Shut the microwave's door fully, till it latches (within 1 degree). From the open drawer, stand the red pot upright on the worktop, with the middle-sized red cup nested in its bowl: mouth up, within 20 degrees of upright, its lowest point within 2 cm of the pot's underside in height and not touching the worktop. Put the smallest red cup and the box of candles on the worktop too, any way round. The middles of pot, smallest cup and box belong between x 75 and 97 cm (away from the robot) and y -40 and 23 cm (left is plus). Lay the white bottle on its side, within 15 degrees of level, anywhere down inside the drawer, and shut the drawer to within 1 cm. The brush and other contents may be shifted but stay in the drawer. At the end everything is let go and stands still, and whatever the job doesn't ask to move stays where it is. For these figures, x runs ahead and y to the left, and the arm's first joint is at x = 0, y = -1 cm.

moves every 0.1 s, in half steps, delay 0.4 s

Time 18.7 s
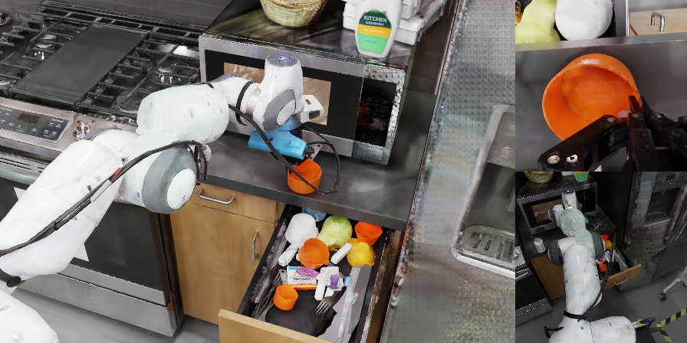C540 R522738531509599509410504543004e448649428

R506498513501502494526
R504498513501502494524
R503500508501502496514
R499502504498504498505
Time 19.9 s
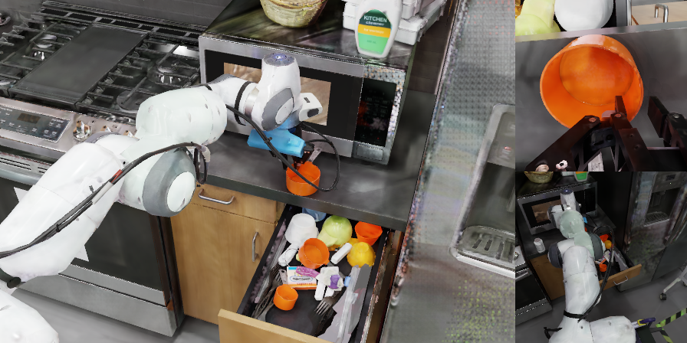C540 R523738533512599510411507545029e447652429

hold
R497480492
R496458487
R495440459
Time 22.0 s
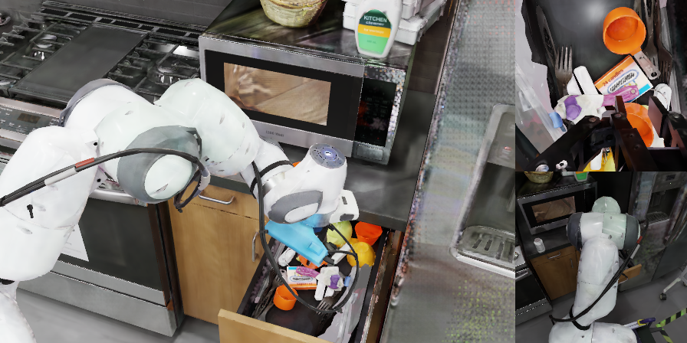C540 R526752460492599514424485563029e455613400

R478484497508496497500
R480484499506496497500
R484484498506496497500
R484486496506498497500
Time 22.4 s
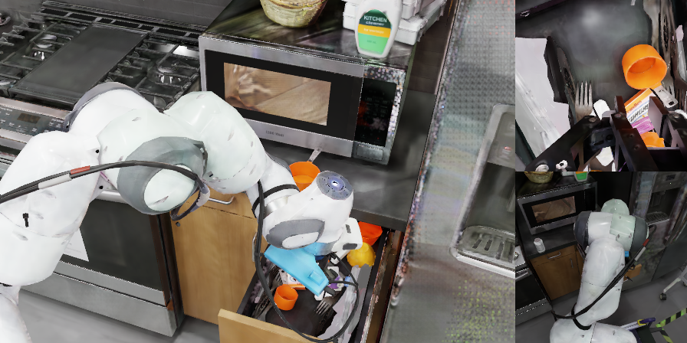C540 R525755452490598515425482564029e457612396

R485488494504498497500
R487492494
R491496495
hold
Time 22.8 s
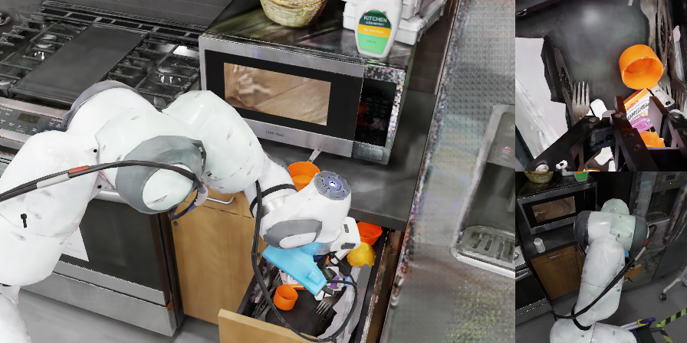C540 R524754452490598516425482563029e457611396

hold
R504504503
R506504503
R506504503
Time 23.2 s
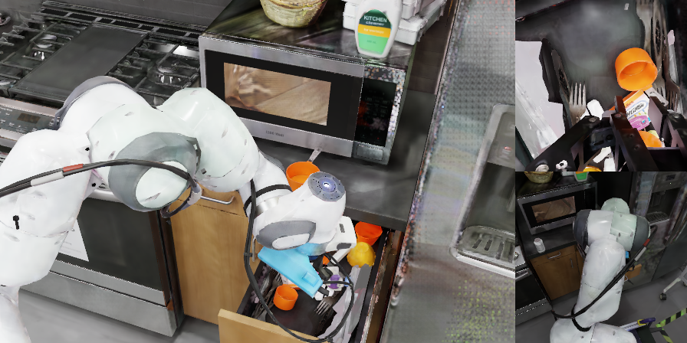C540 R522753451491598518424482562029e455609394

R506504503
R506504503
R506504503
R506504503
R506504503
R504504503
R504504503
R502504502
R502504502
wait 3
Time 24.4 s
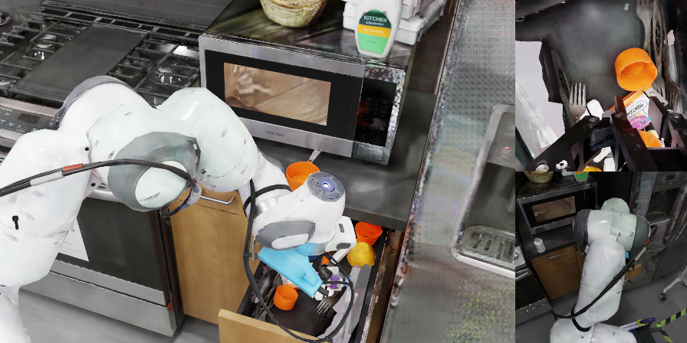C540 R522753452492598518424482562029e455609394

hold
hold
R498518500497500504500
R500538502493500505500
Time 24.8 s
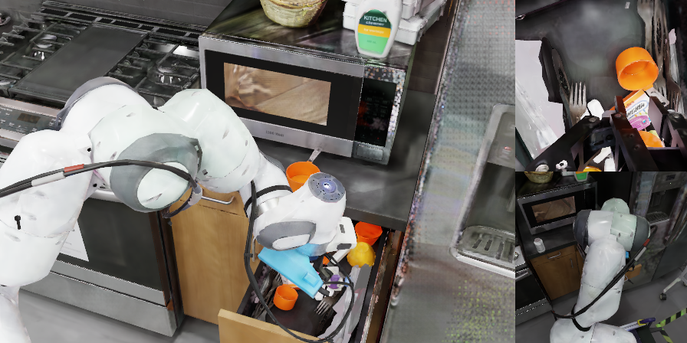C540 R522754452492598518424482562029e456610395

R499562504489498509500
R499580506484498512500
R501578504485498510500
R504570503487500506500
R502558498489500505500
R501548496492500503500
R497540492492500501500
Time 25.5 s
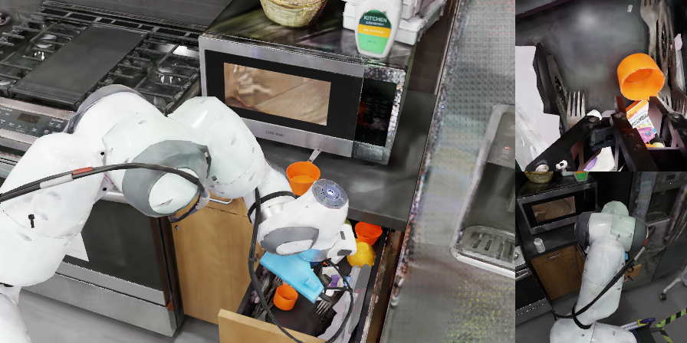C540 R522761452488598515424481562029e459615397

R493534489492500501500
R495524489494500499500
R499514492494500497500
R503506494494500497500
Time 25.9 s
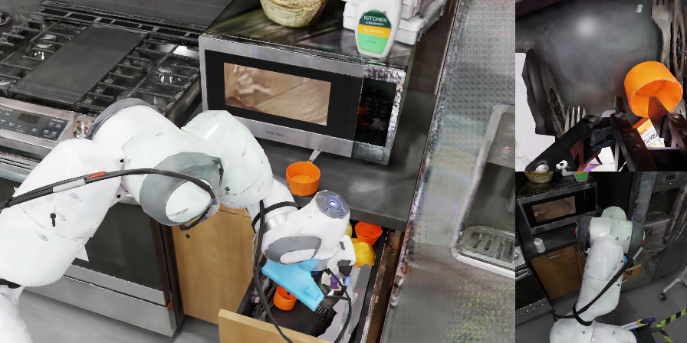C540 R521771453485598513424480562029e462622400

R504500497494500497500
R504500497
R503500496
R501500496
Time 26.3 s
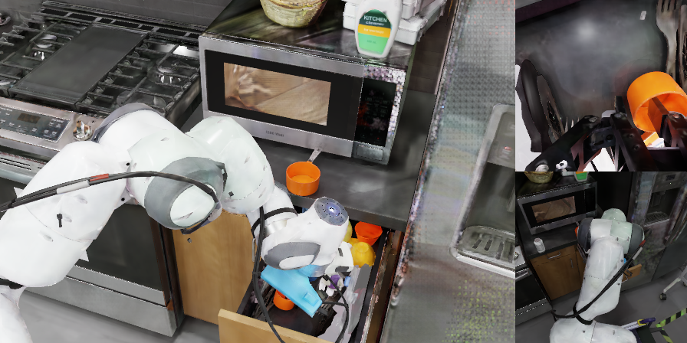C540 R520774452484598512425480562029e463624401

hold
hold
hold
R500500498500502500470
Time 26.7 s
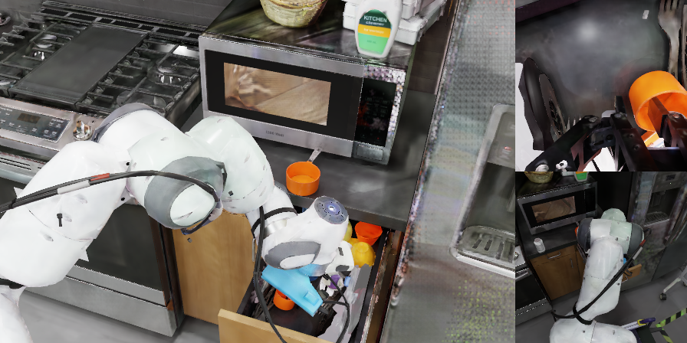C540 R521774452484598511424481562029e463624401

R500500498500500500470
R500500500502500500474
R500500500502500500484
R500500500502500500493
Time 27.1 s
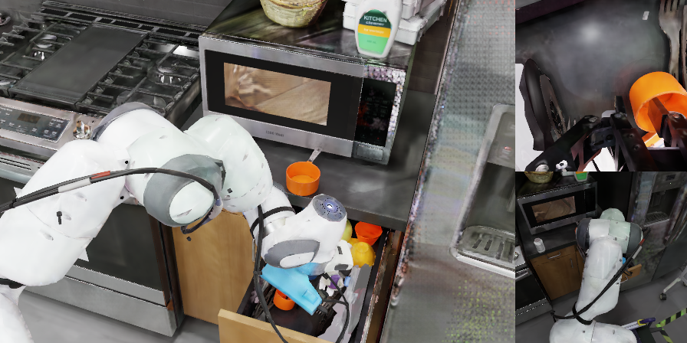C540 R520774451485598509424482563028e463624402

R500500500502500500494
R500500500502500500494
R498478498
R498456498
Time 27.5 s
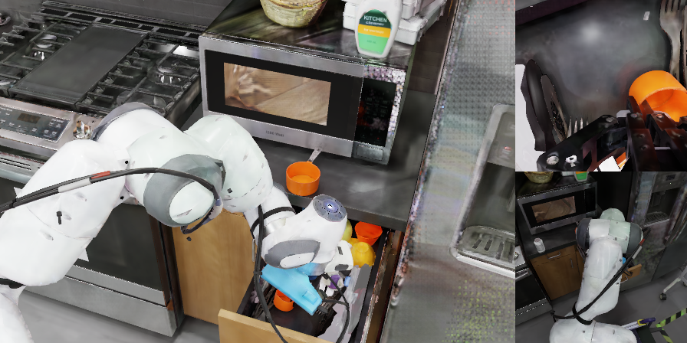C540 R521774451485598509424483563006e462624402

R494420501
R487388504
R472364527502500498494
R457350547503500496494
R441348575505500493494
R431350592505500493494
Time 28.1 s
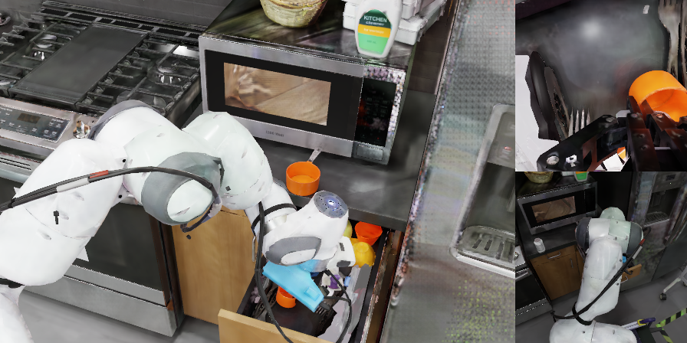C540 R523768453487599511424483563006e460620401

R429364607505500491494
R434378614503500490494
R443404625503500490494
R452424635505500491494
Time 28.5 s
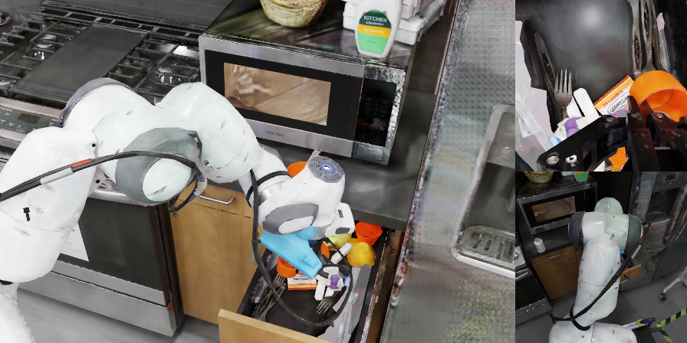C540 R521750462491599514424484563006e454611400

R468452649506500489494
R479474659506500489494
R491496668506502487494
R499514675506502487494
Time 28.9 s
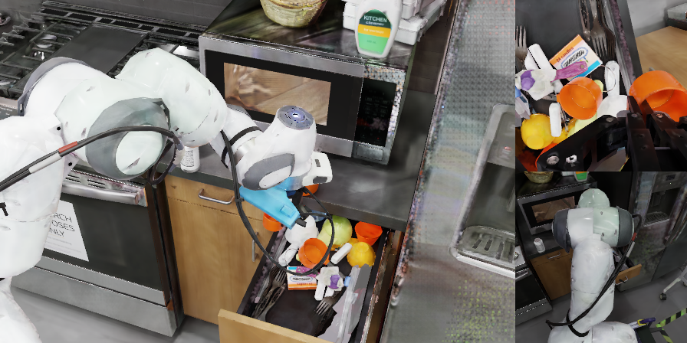C540 R513733482497598519422486562006e444604402

R506526666506502487494
R511530657506502487494
R515534625506502489494
R519538599503502490494
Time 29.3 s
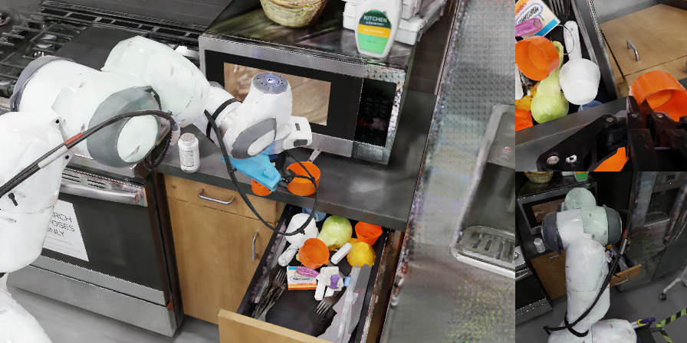C540 R507726505503597523421488561006e440607409

R519548565501500494494
R520554543
R517552522
R513548512
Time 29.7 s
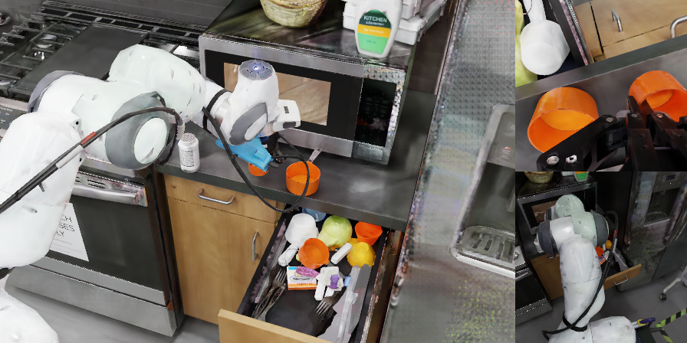C540 R506730526508596526421490561006e440618419

R509530509
R507514507
R505502507
R505496507
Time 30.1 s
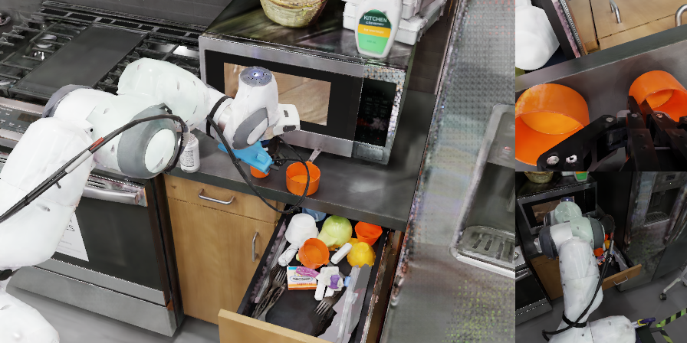C540 R507738531509596526421491560006e442627424

R505498507
R503500504
R503500504
hold
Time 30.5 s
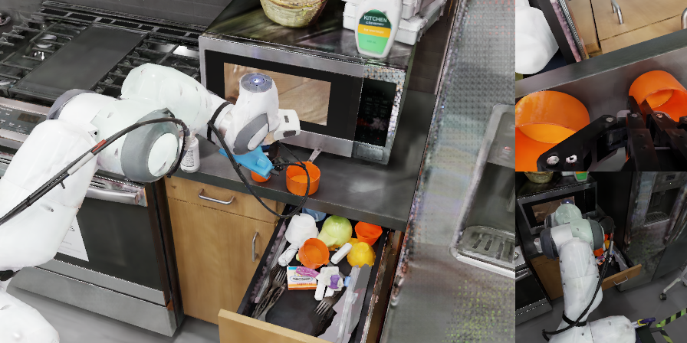C540 R507740531509596526421491561006e442629425

hold
hold
hold
R498500498500502500522
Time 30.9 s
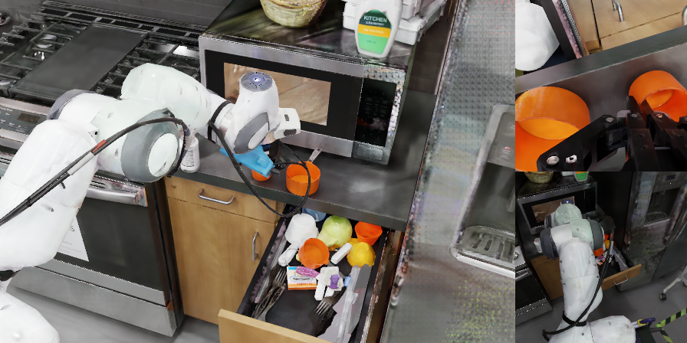C540 R508740532510596527421491560006e442629425

R498500498500502500522
R498500498500500500521
R498500498500500500512
hold
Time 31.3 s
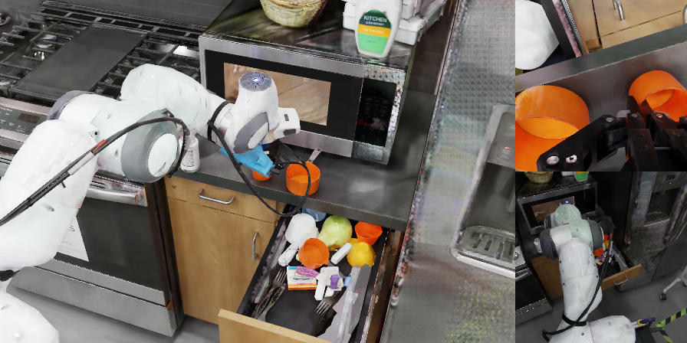C540 R508740532510596526421492561007e442630425

hold
hold
R499480494
R497460490
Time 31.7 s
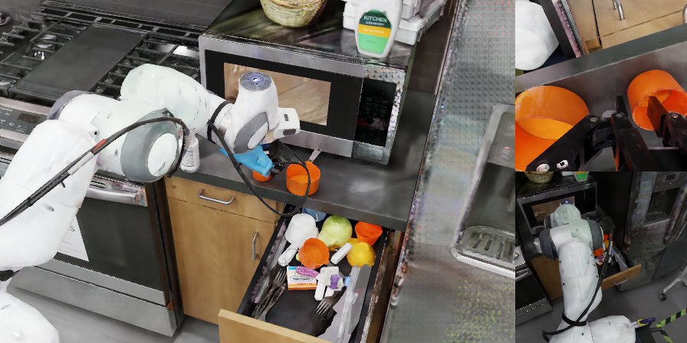C540 R508740532510596526421492561028e442630425

R496436473
R492418455502498502500
R489430414505492507500
R488448379508488513500
R500480349512482516500
R513502330516480518500
